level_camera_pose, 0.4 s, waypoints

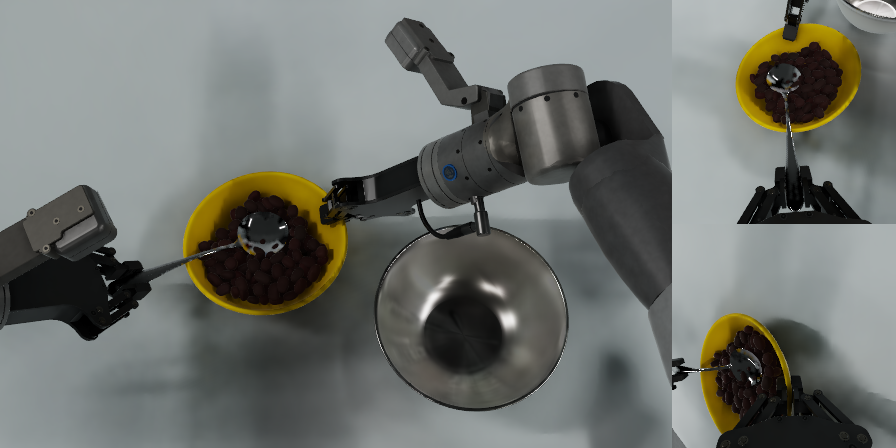R -4 856 367, -65 76 5, 75 63 22, 5. L -177 838 296, 65 69 33, 43 3 -90, 14. Camera 895, 0 92 39, 100 0 0
R499714342435576505575563522005 L456709324565569533543503410014

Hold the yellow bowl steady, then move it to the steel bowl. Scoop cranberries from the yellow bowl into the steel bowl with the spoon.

R497713339438578491575562524000 L451711328575564518517508402000
